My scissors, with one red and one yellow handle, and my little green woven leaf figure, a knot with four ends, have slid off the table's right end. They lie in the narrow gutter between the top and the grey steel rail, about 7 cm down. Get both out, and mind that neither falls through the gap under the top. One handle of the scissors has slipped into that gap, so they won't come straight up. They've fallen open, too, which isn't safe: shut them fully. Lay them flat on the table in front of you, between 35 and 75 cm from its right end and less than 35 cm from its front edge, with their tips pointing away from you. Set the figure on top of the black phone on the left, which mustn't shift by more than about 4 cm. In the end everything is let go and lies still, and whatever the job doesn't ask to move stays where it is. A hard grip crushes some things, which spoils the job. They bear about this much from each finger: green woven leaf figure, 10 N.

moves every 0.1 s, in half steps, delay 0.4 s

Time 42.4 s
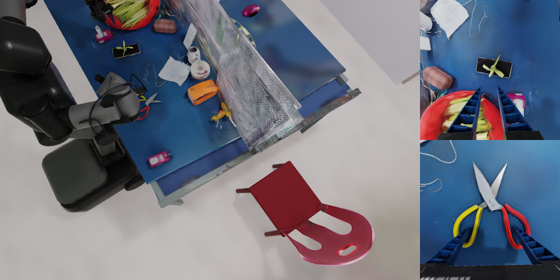C574 R390813394518598510545501411100e413706348 L357770498526594478411514456031e281701488

R500500500500500500460
R500500500500500500460
R500500500500500500460
R500500500500500500460
R500500500500500500461
R500500500500500500477
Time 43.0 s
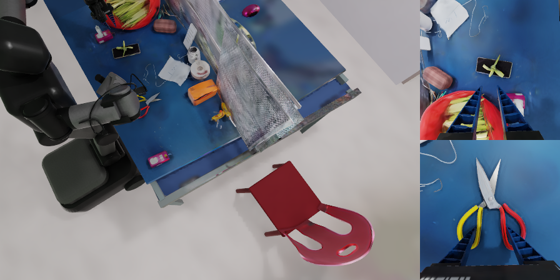C574 R390813394518598510545501411061e413706348 L357770498526594478411514456031e281701488

R500500500500500500478
R500500500500500500478
R500500500500500500478
hold
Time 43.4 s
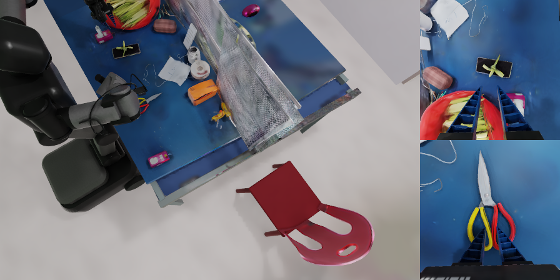C574 R390813394518598510545501411023e413706348 L357770498526594478411514456031e281701488

hold
hold
hold
R500500500500500500514
R500500500500500500509
R500500500500500500507
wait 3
R501476498
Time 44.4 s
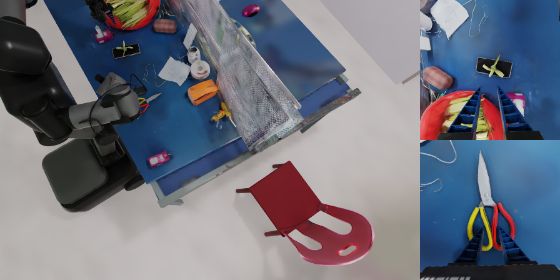C574 R390813394518598510545501411032e413705348 L357770498526594478411514456031e281701488

R501454498
R519434487
R538428471
R556426456
R559426452
R554434455
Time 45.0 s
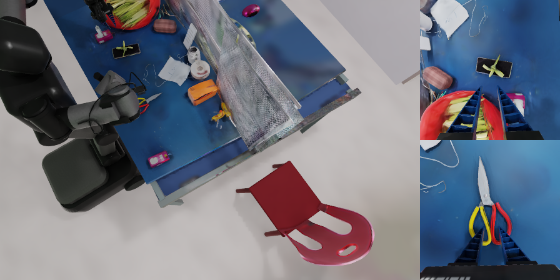C574 R391807393517598509545500411031e414701345 L357770498526594478411514456031e281701488

R545446466
R532460476
R523470485
R510484493
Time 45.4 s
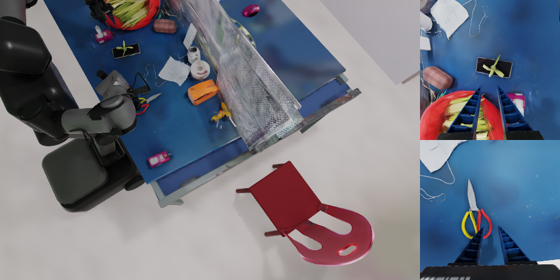C574 R401793384517598509545500411031e415690329 L357770498526594478411514456031e281701488

R503494500
hold
hold
hold
